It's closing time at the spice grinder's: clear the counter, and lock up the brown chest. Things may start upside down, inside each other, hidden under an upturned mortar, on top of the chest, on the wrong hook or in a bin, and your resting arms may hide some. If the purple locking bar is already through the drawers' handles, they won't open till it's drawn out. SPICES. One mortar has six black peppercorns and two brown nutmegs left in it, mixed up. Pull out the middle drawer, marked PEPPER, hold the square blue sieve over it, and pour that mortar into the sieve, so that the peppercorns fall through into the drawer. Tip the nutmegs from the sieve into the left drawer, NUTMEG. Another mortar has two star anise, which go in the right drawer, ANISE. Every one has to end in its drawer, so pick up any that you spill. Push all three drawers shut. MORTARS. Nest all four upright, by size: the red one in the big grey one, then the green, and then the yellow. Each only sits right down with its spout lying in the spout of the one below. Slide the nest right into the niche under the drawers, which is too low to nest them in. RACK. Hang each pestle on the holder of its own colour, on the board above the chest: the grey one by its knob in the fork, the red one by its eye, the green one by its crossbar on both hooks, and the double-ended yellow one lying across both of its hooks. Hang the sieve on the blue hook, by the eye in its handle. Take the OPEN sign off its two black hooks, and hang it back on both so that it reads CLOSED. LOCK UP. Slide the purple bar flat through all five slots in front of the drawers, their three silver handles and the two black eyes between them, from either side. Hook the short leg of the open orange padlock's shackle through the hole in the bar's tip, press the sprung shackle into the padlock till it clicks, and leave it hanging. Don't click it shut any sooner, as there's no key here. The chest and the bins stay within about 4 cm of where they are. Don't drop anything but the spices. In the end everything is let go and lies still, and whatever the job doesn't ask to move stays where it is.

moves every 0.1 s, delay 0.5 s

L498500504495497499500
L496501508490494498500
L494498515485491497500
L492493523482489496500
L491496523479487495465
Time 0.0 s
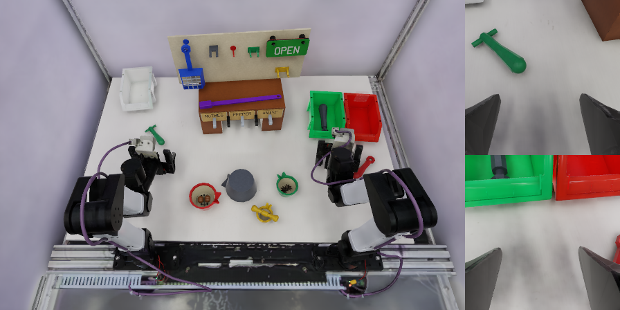C561 R586731383529537588596486474084 L434725383518524596598493484084

L490503518475486495465
L491507514474486495476
L491508513474486495500
L491508512474486495500
L492507511475486495500
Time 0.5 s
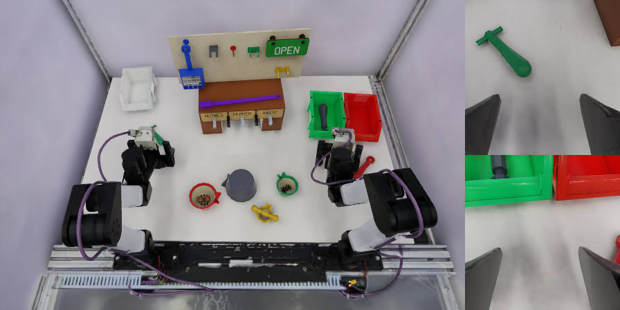C561 R586731383529537588596486474084 L432723388512535593599490491079

L493504510477487496500
L493503510478487496500
L494502509479487496500
L494501508479487496500
L494501507480488496500
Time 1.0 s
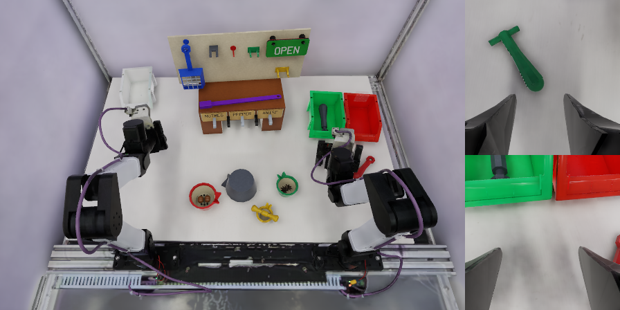C561 R586731383529537588596486474084 L429723397500558582598484510049

L494500506480488496500
L494500504481488497500
L493501502481487497500
L493501500481487497500
L493501499481487497500
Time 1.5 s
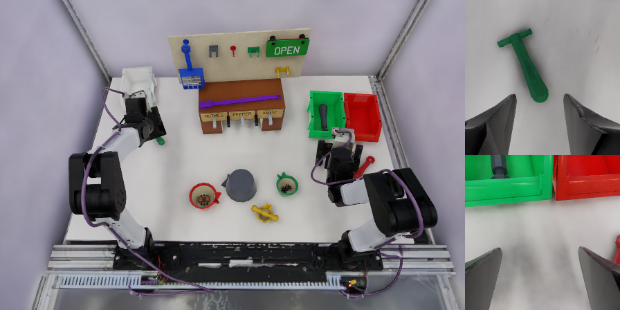C561 R586731383529537588596486474084 L426723403493576565595484528049

L494501498481487497500
L493502495482487497500
L493502492483488498500
L492502490485489498500
L492501490486490499500
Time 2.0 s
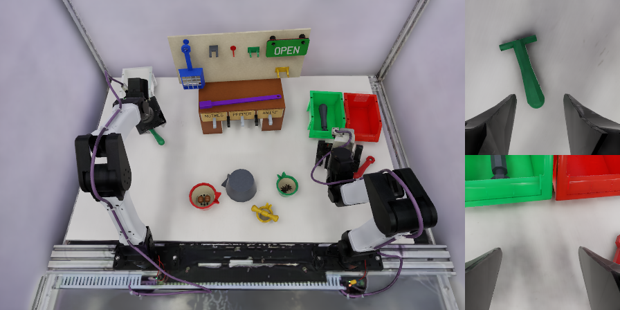C561 R586731383529537588596486474084 L425723409491587548590487541049

L492500491488491499500
L492500492489491499500
L493501492489492499500
L493503493492493500500
L494505494494495500500
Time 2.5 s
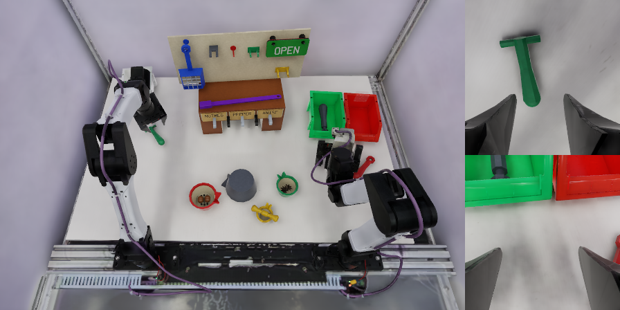C561 R586731383529537588596486474084 L425724410490595530585492553049

L494506494496496500500
L494507495497497501500
L494509496497497501500
L494508496497497501500
L494508496497497501500
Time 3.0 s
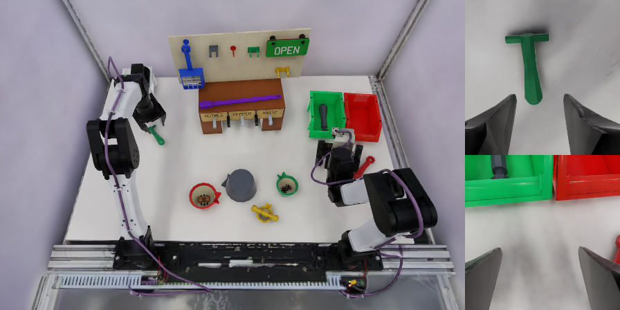C561 R586731383529537588596486474084 L424726410490597520581496559049

L494507496497498501500
L494506496497498501500
L494506496498498501500
L494505496498498501500
L496503496
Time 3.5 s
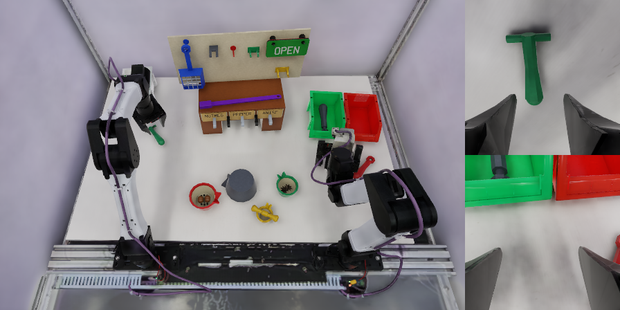C561 R586731383529537588596486474084 L424727410490598519580496560049

L498501498
hold
hold
hold
L500507499
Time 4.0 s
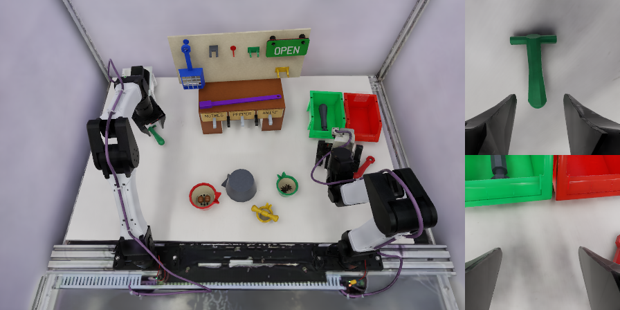C561 R586731383529537588596486474084 L423728409490598518579498561049

L500513499499499499500
L499513500
L499513503
L499512504
L499511505
L499508505
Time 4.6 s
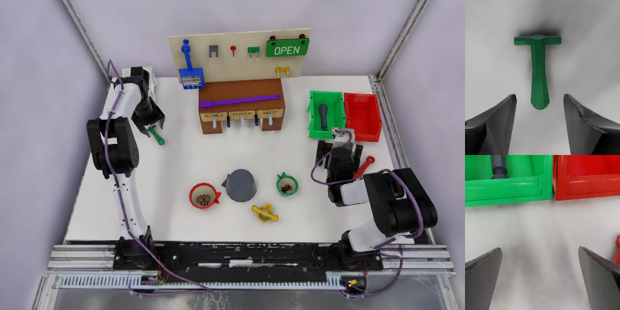C561 R586731383529537588596486474084 L422729408489598516579499562049

L499507505
L499507505
L499508504
L499510504
L500507504
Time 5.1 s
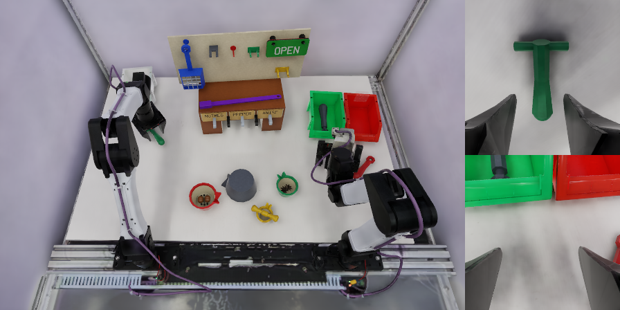C561 R586731383529537588596486474084 L422734407489598515578500562049

L500504504
L500501504
L500500504
L500500503
L500500502
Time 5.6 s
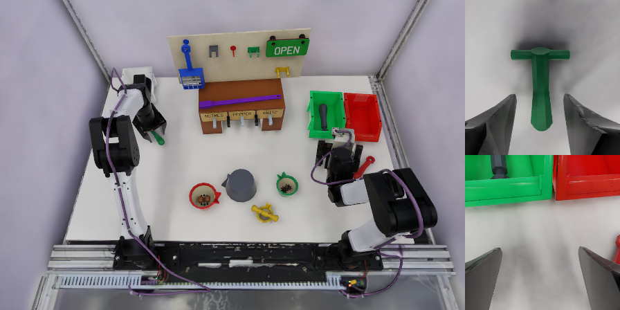C561 R586731383529537588596486474084 L422737408489598515578499562049

hold
hold
hold
hold
hold
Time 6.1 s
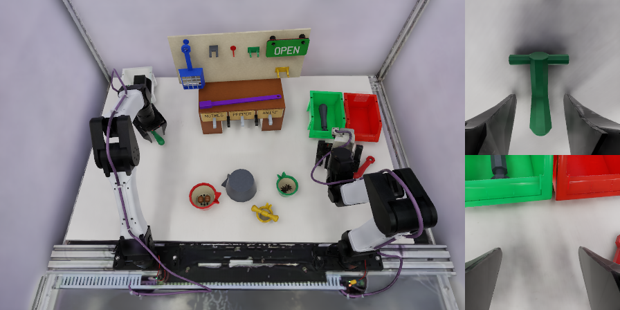C561 R586731383529537588596486474084 L422738408489598516578499562049

L501500500500501500460
L501500500500501500460
L501500500500501500470
L501499500500500500489
L501499500500500500489
L501499500500500500489
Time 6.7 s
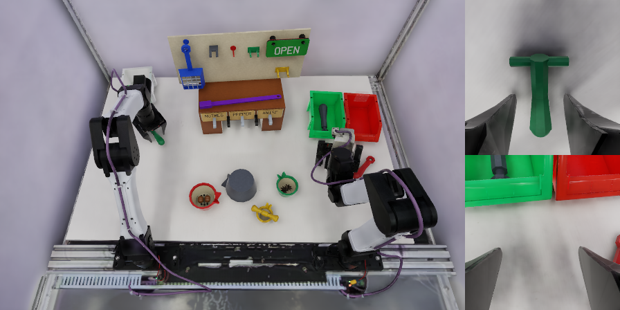C561 R586731383529537588596486474084 L422738409489598516578499563049

L501493500
L501487500
L501478500
L501470499
L504465500505502501490
L507463501509503503490
L514458499515504505490
L518451498520506508490
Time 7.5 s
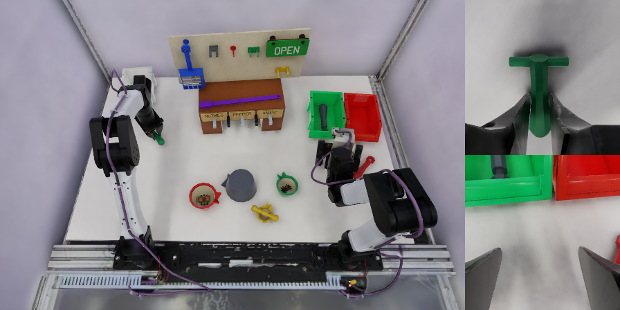C561 R586731383529537588596486474084 L422738408489598516578499563019

L528446501525507511490
L534443505529508512490
L538444507531507512490
L539445507532506512490
L542446508532505511490
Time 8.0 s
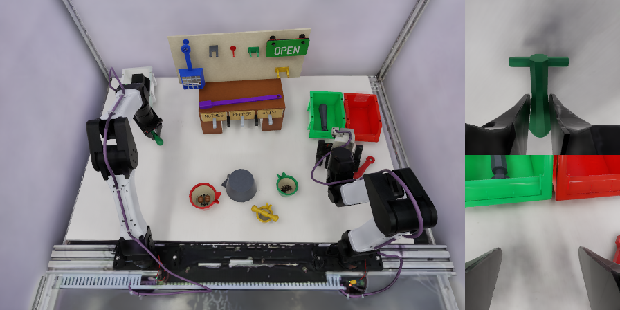C561 R586731383529537588596486474084 L423733405488598517579498562019

L545446508533504511490
L543448510531503509490
L539451510529501508490
L532455511527499506490
L531457510526499506490
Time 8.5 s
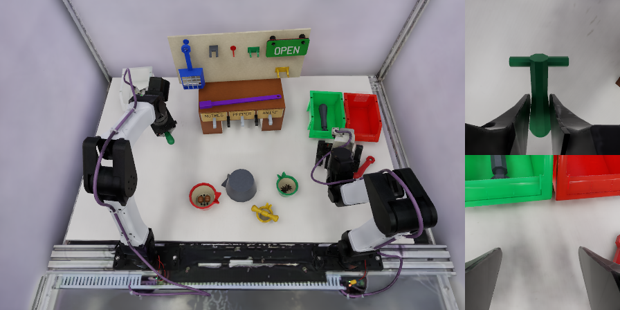C561 R586731383529537588596486474084 L438718400482588544587493548019

L533457509525499505490
L534455509525499505490
L536453510526500504490
L535453511526500504490
L534455511526500504490
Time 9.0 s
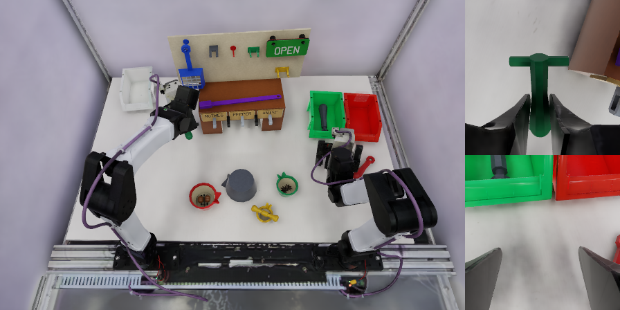C561 R586731383529537588596486474084 L456708400480571568593491536019

L535456512525500504490
L536459513525500504490
L535464514523500505490
L537464517524501504490
L538460519525501504490
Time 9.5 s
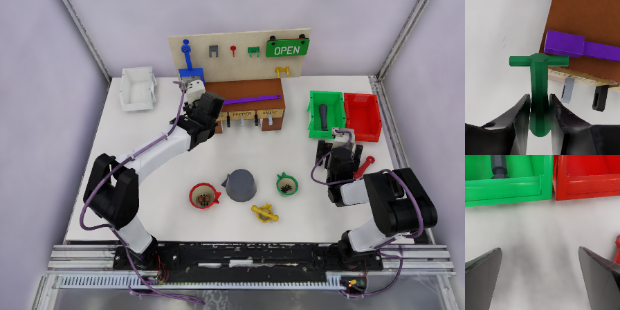C561 R586731383529537588596486474084 L472699401481553582596491528019

L536458519524501502490
L537455521525501502490
L538450523526502501490
L537447524526502499490
L537446525527503498490
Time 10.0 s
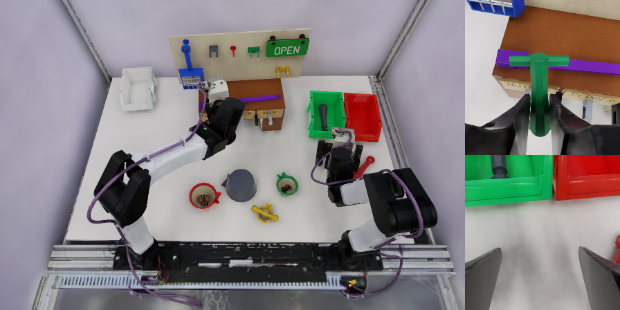C561 R586731383529537588596486474084 L485693404484535592598492520019

L536445527527503498490
L528449521523502497490
L526452519521503497490
L524453518521504497490
L525454520521505497490
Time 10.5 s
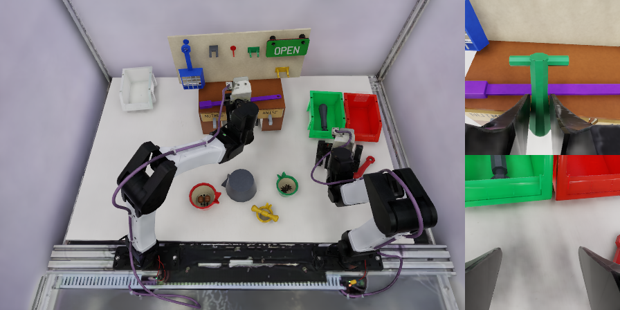C561 R586731383529537588596486474084 L500689412489512599599499511019

L523460520519505498490
L516465513515505498490
L514465511514505498490
L510464511513504497490
L509465512513503496490
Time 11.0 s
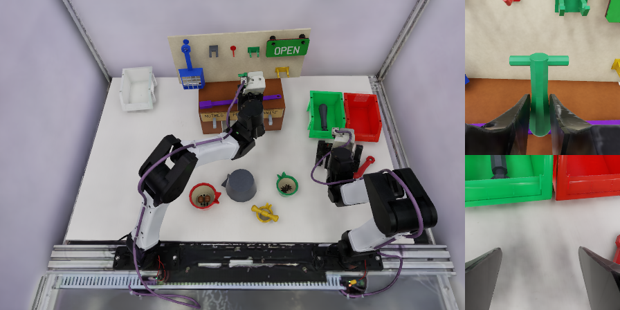C561 R586731383529537588596486474084 L509683421491493599600500509019

L506470512511503496490
L503474511509502496490
L502475510507502496490
L502474511507502496490
L502475511507502496490
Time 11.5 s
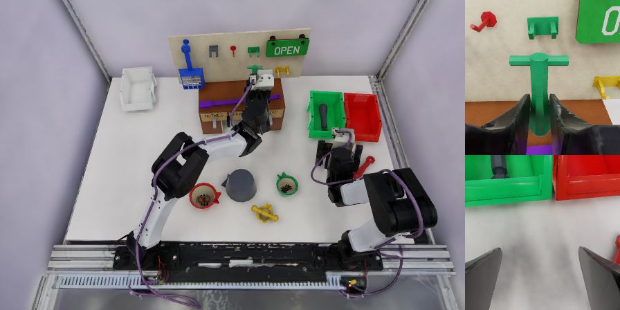C561 R586731383529537588596486474084 L514680426496483598600502505019

L503477509506502496490
L503480505505502497490
L504481502505502497490
L504480502505502497490
L504480502505502497490
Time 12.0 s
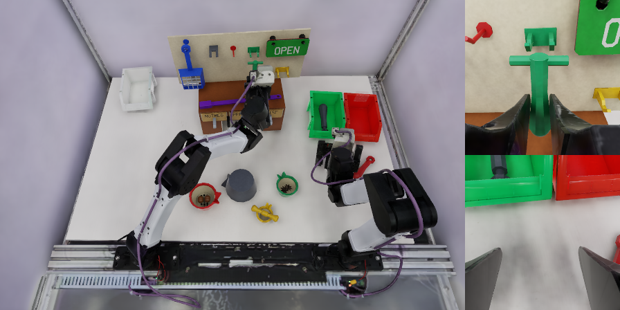C561 R586731383529537588596486474084 L515678430496479598600502505019

L504479502505502497490
L503481501504502497490
L502487500503502498490
L500493500
L499495500
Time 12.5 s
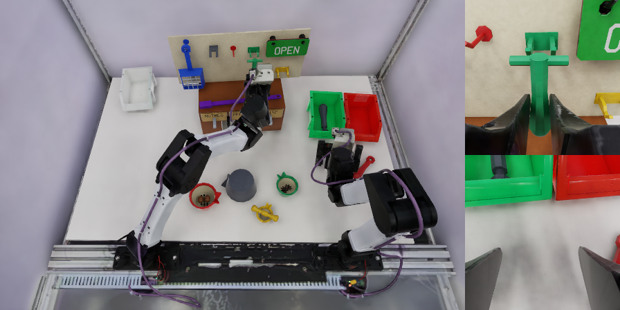C561 R586731383529537588596486474084 L515678431496478597600501505019

L498496500
L498496499
L499496499
L499496499
L499497499
